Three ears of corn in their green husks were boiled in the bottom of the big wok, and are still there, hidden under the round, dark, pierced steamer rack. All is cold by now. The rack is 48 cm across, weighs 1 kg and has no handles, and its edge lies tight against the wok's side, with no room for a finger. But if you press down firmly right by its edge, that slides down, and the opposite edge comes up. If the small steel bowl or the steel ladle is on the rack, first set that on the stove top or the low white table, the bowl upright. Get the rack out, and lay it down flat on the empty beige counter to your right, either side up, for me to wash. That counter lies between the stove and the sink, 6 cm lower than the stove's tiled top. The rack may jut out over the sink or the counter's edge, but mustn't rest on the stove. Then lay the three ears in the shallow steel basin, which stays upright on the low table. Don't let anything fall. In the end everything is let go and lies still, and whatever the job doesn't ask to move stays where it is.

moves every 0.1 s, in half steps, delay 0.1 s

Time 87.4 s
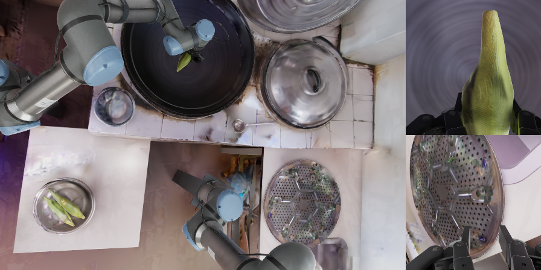C574 R684784120546574549449567446034 L572821359500600498582498443046

L449384412
L442394402
L438404395
L436406394
L435414390501508499490
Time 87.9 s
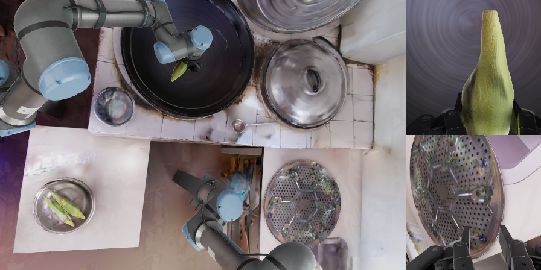C574 R684784120546574549449567446034 L560796338500600498582498443046

L432422384501514499490
L429436378500526500490
L426444376500532500490
L425460374500542500490
L424470373500548500490
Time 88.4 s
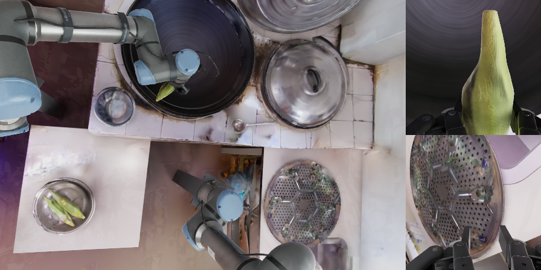C574 R684784120546574549449567446034 L544780311501600498571498430046

L426486381501552501490
L431494386501554501490
L435502393501554501490
L435502393500556500490
L436502394501556499490
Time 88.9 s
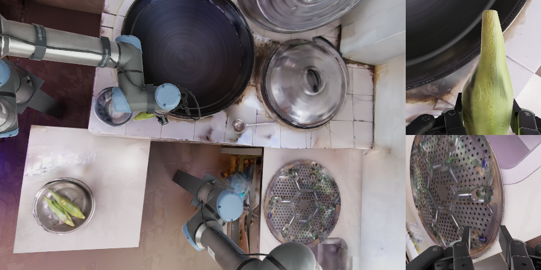C574 R684784120546574549449567446034 L528778284499600498536499407046

L436502394501556499490
L435504393500556500490
L432506393501554501490
L429510390501554501490
L425516388501554499490
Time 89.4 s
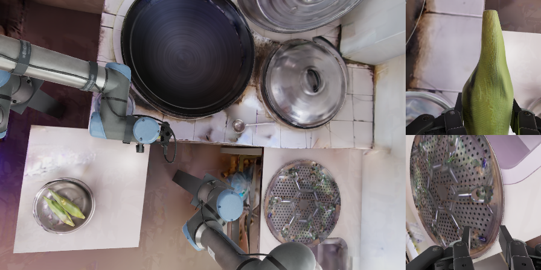C574 R684784120546574549449567446034 L513779259499600499493499400046

L419526386500556500490
L416532386500554500490
L412544387501550501490
L408552391501546501490
L405566397501542501490
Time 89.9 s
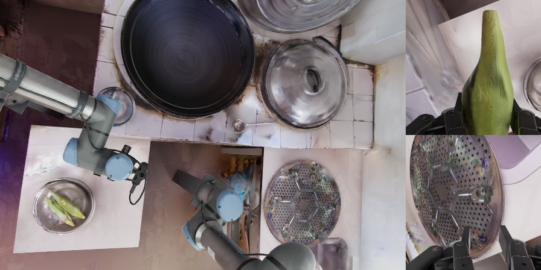C574 R684784120546574549449567446034 L494786232499600500453500412046

L405572402500536500490
L404586412500528500490
L404592421500522500490
L407602432501516501490
L407608438500510500490
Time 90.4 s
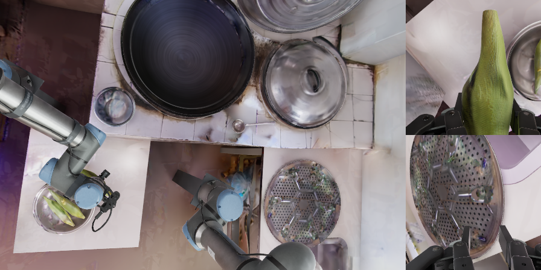C574 R684784120546574549449567446034 L472804211499600501432500426046

L409614446
L408616451
L411618453
L409618452
L412616455
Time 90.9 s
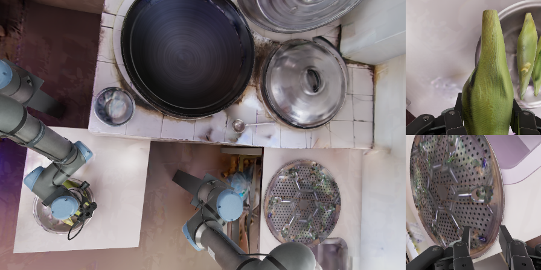C574 R684784120546574549449567446034 L451830199499600501430500428046

L414612456
L436584468
L456558476
L483526489
L492512494
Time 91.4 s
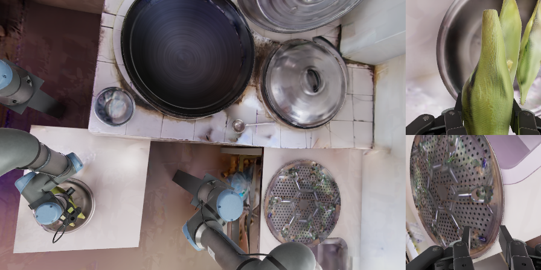C574 R684784120546574549449567446034 L436850191499600501430500428046

hold
hold
L508516497
L516530496
L535566490
L548590489
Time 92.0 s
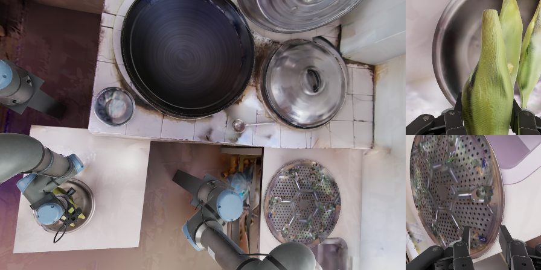C574 R684784120546574549449567446034 L437854190499600501430500428046

L547604490
L534598494
L517580497
L507566499
L500542500
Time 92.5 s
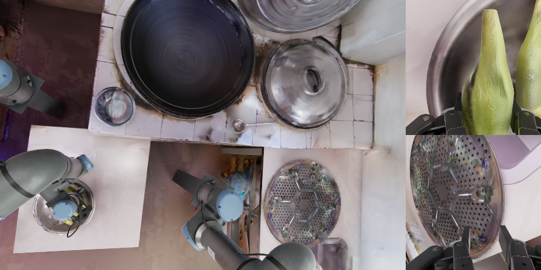C574 R684784120546574549449567446034 L445874188499600501430500428046

L500528500
L501516501
L501516501
L501512501
L500506500
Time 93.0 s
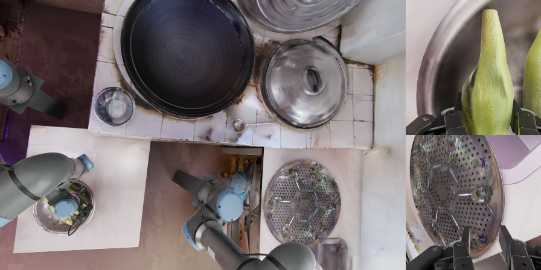C574 R684784120546574549449567446034 L445880188499600501430500428046

hold
hold
L501502501501500501516
L503502500501500501516
L500500500500500500516
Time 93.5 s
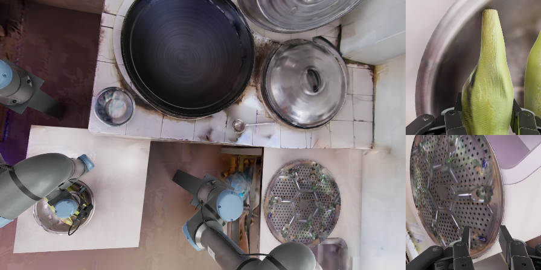C574 R684784120546574549449567446034 L445880188499600501430500428048

L500500500500500500511
hold
hold
hold
hold
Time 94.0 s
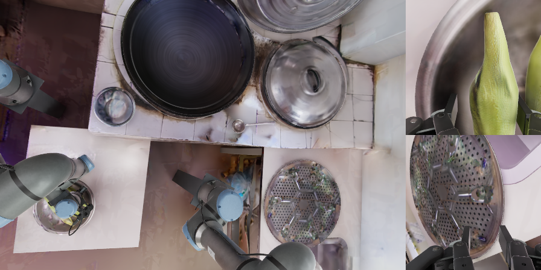C574 R684784120546574549449567446034 L445880188499600501430500428062

L500486500
L500472500
L500432500
L501406499
L501378499
L501372499
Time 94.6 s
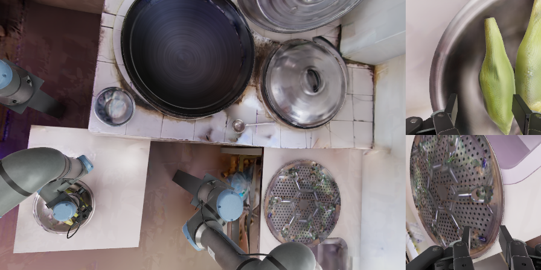C574 R684784120546574549449567446034 L445868188498600501430500428062

L500372500
L501380499
L500414497
L500440497
L500474500
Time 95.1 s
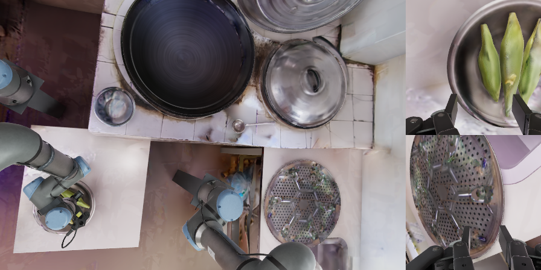C574 R684784120546574549449567446034 L445843188499600501430500428062

L500486500
hold
hold
hold
hold
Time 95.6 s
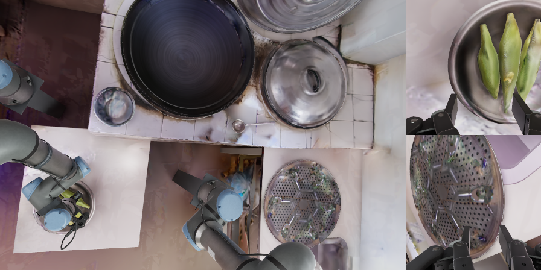C574 R684784120546574549449567446034 L445841188499600501430500428062

hold
hold
hold
hold
hold
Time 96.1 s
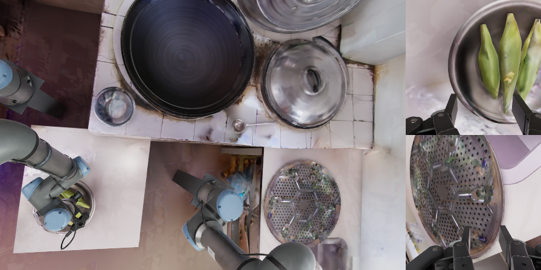C574 R684784120546574549449567446034 L445840188499600501430500428062

hold
hold
hold
hold
hold
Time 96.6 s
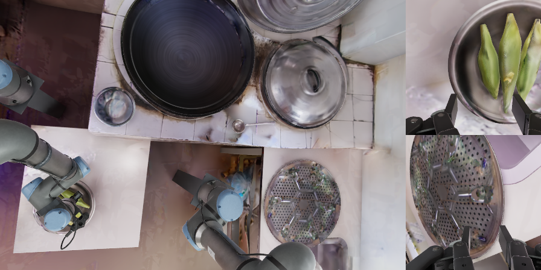C574 R684784120546574549449567446034 L445840188499600501430500428062

done
